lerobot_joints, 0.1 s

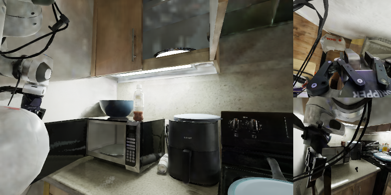R joints 28 1 26 -118 12 128 124, 323 499 254, -5 23 -97, 97 24 0, 58. Camera -30 -286 359, 90 43 7, 43 -90 1
{"j1.pos": 28.0, "j2.pos": 1.5, "j3.pos": 25.9, "j4.pos": -117.9, "j5.pos": 12.1, "j6.pos": 127.9, "j7.pos": 124.3, "grip.pos": 65}

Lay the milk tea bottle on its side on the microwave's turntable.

{"j1.pos": 26.9, "j2.pos": 0.5, "j3.pos": 25.4, "j4.pos": -108.3, "j5.pos": 9.2, "j6.pos": 115.2, "j7.pos": 120.7, "grip.pos": 100}
